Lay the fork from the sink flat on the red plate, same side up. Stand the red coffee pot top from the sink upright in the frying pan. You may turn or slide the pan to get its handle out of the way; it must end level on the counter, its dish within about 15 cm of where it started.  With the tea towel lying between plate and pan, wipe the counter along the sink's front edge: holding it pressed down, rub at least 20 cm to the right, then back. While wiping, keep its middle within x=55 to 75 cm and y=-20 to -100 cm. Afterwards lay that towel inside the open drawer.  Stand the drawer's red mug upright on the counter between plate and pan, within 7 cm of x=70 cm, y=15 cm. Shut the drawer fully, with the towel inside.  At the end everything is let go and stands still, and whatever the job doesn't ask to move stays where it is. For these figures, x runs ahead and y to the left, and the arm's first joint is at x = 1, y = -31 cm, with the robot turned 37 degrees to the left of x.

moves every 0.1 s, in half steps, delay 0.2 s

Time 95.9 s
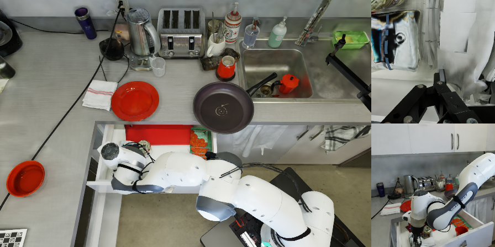C563 R410801339483598512498512401044e524694292

R503498497
R503498497
R503498497
R503498497
R504498498
hold
R504498500
R504498500
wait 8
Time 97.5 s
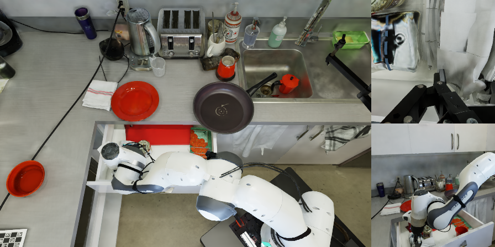C563 R410801339483598512498512401044e524693292

R498460501
R498420501
R502388499500498500500
R512370497498496496500
R538380492502482490500
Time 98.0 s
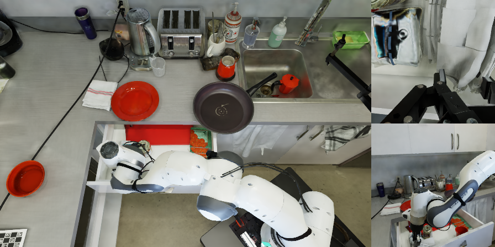C563 R409794340482597513497513401044e526688292

R559400490504470483500
R596434485509448475500
R623458482512432467500
R646474481515418463500
R658478478516412461500
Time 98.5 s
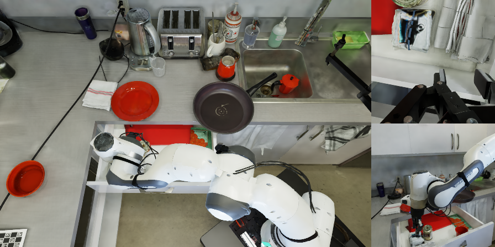C563 R417775339488598515519517403044e532673290

R663480479516410461500
R662478477516410461500
R662494477512414462500
R657510477511416465500
R654542478506424467500
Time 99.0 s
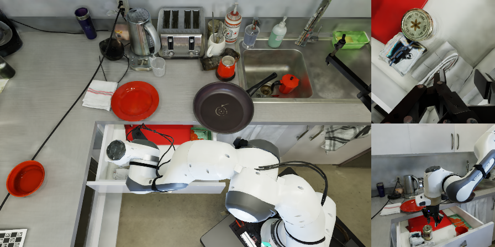C563 R445773337503597524571514431044e543657288

R651568477505430470500
R647586479501434471500
R644594480501436471500
R596562490498456481500
R548528499499474492500
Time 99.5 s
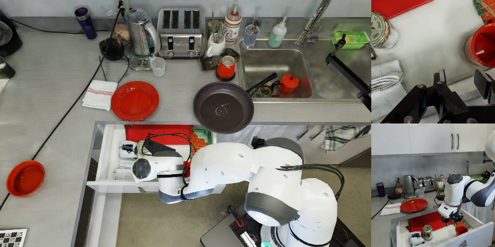C563 R475787332513594531595497470044e552649285

R504496509500486500500
R485482515501492502500
R481482517
R481486517
R484492513
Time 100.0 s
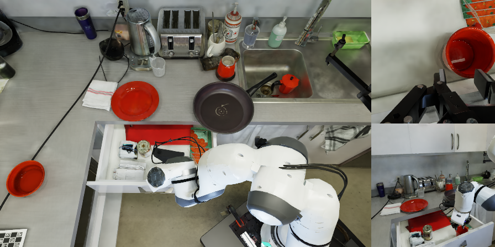C563 R483791330514594532598492480044e553648285

R487498510
R489502505
R492504501
R493506499
R495508498
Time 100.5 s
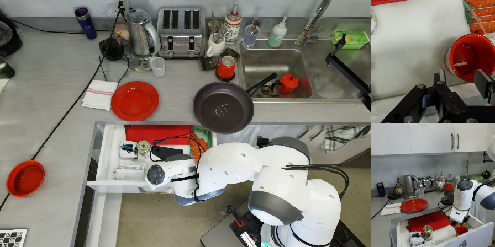C563 R482789332513594533598493481044e554647285

R497508497
R499508498
R500508500
R501504502
hold
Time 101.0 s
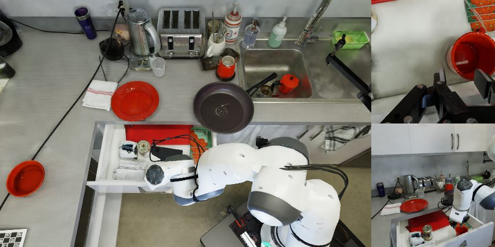C563 R481790331513594532598493481044e553648285

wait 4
R507528510
R514560522
R515580531
R512590534
R506582530
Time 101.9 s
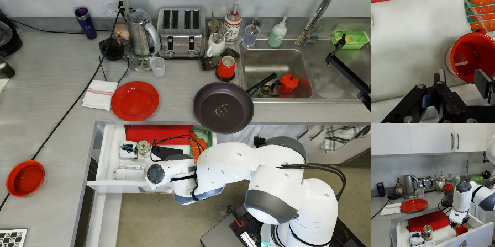C563 R483795334514594531598492481044e551650287

R500572526
R497562523
R496556521504502505500
R495538515504502505500
R495522509
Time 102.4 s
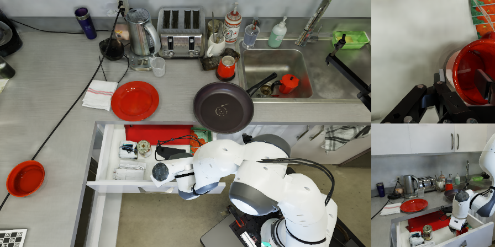C563 R486808338515594531598491481044e545657292

R493510505
R492502501
R494500501
R496500500
hold
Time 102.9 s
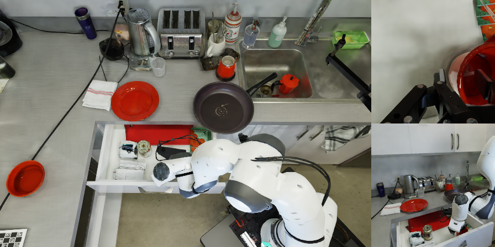C563 R485811339514594531598492481044e543660293

hold
hold
hold
hold
hold
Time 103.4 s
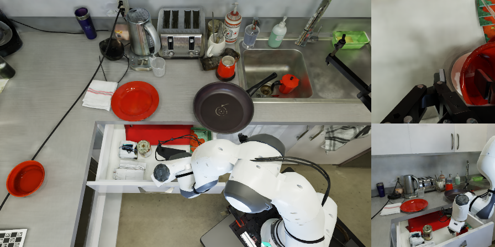C563 R485811339513594533598493480044e543660293

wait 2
R502500499500500500460
R502500499500500500460
R502500499500500500460
R502500499500500500468
R502500499500500500478
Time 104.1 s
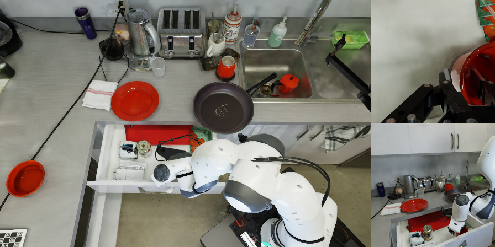C563 R485811339513594532598493480023e543660293

R500498500500500500487
R500500500500500500491
R500500500500500500491
R500500500500500500491
hold
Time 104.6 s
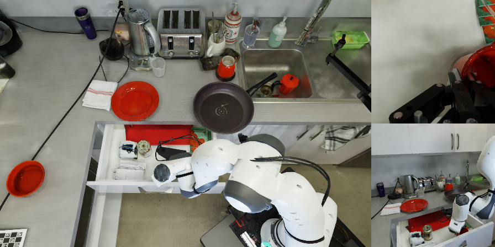C563 R485811339513594533598493480009e544659293

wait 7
R500460500
R500420500
R500380500
R504352500
R501334523498494494492
R499328544497490493492
R487326573497484493492
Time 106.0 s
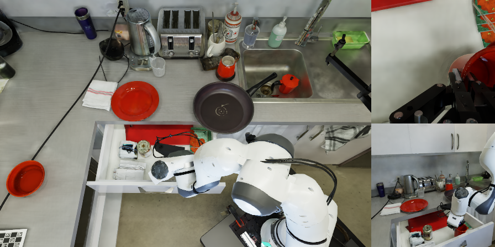C563 R482796341511593534598495480008e549653290

R476330593497482493492
R467334605497480493492
R458338611494478492492
R458362620494478492492
R460384630492478492492
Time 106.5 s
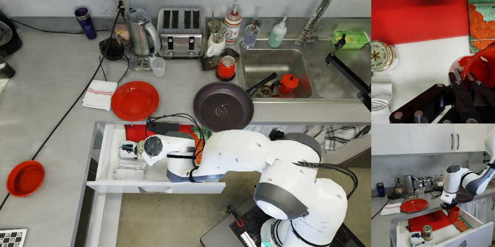C563 R477766359510593536599494490008e559645289

R468426650492478492492
R472464669492478492492
R472496686491478493492
R472512695491478493492
R470518695489480494492
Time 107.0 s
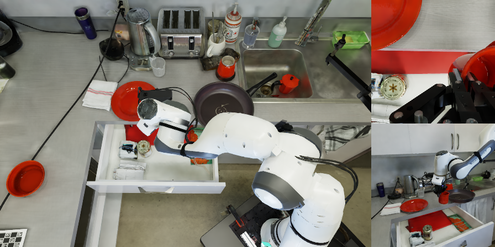C563 R473749387508592539600491502008e558650296

R467518694490480496492
R469524667490484498492
R470534643491488499492
R473544616492492501492
R476550602492494501492
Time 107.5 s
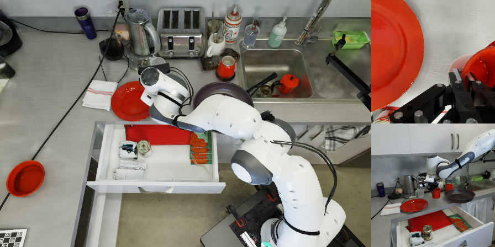C563 R472752420508592539598487512008e552670312

R480536570491496504492
R484520544491498504492
R488504523493498505492
R491494508493496503492e495542509
R493490499491496504492
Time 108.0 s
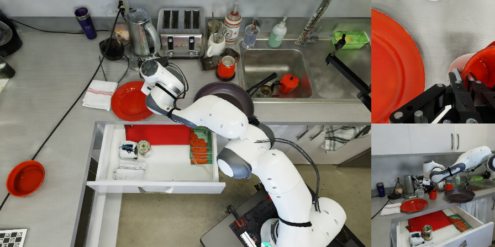C563 R470760433508592539598486512008e546690320

R498490494491496504492
R500490500493498503492
R502490506
R503490507
R501494506
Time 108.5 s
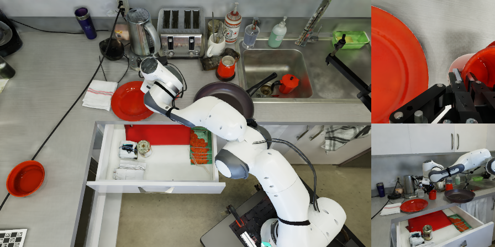C563 R469759432507593535598487514008e546694321

hold
hold
hold
hold
hold
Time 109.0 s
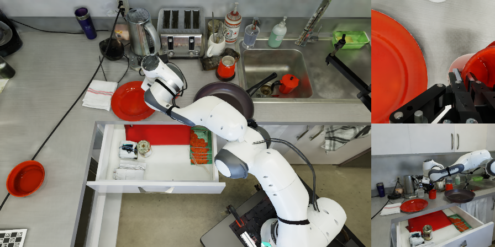C563 R469759433506594535598488514008e546696321

hold
R501510497
R501520497
R501528497
R500536500
R498538501
R497538503e503496501
R498526505
R498516505
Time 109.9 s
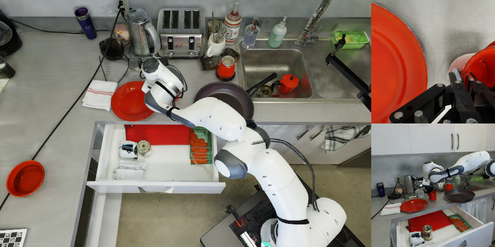C563 R469764432507594533598487515008e545697321

R501506506
R501502506
R501502506
R501502506
R502502504
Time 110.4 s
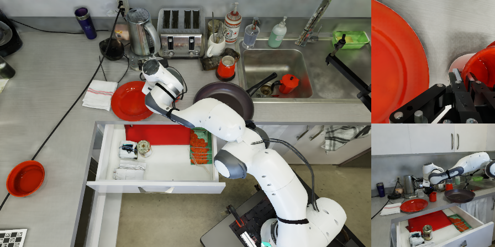C563 R469766432507594534598488515008e545698322

hold
R502504495
R501504493
R501504493
R501504493
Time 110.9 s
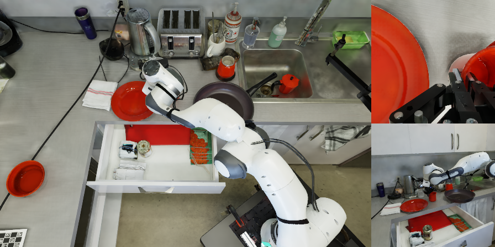C563 R469766434506593536598488514008e545698322

R501504493
R502504495
R501504497
R501504497
hold
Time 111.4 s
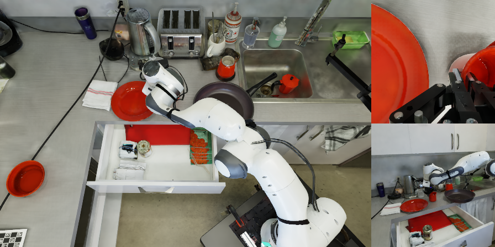C563 R469766433506593535598488514008e546696321

hold
R499504498500500500528
R499504498500500500528
R500502500500500500527
R497494503503498501518
R497486508503498501509
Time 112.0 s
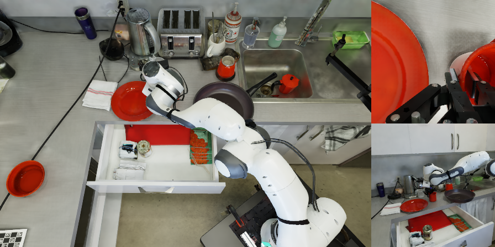C563 R469768432507594534598487513027e546696321

R497486508
R500488504
R500490504
R500494504
hold
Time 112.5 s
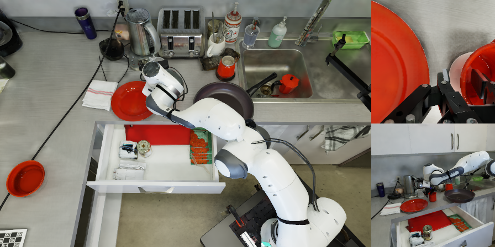C563 R469766432506593535598488514036e546696321

hold
hold
hold
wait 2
R503504501
R501504502
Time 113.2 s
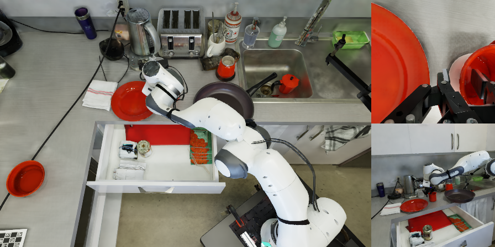C563 R469765433506593535598488514036e546696321

R501504502
R501504502
hold
hold
hold
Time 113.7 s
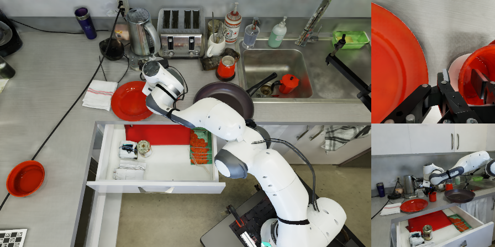C563 R469766433507593535598487514036e546696321

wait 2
R498460494
R497422488
R526398480500506500500
R555388472498512501500
R613402459498526501513
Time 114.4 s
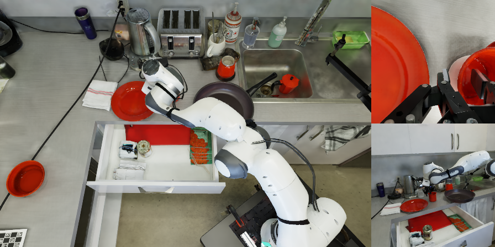C563 R468760433506593537598489514036e547692321

R662422446496538500513
R697440438496546502520
R721460426496548500511
R731496419493552499513
R732526417493554499506
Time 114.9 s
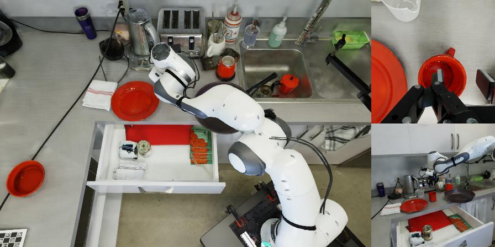C563 R488738435509592538600492495056e557671317

R722540434498556501500
R712528458504558505500
R704516474509558505500
R700508485511558506500
R693506490511558506500
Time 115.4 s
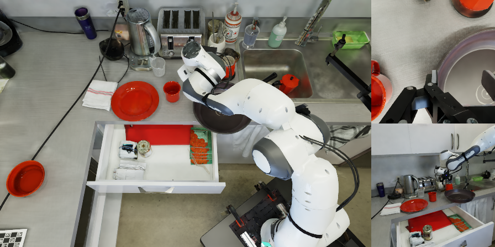C563 R527742431523592531592490463063e570654310

R690508493511558506500
R688508496514558507500
R685508500514558507500
R685508500514558507500
R683508501513558505500
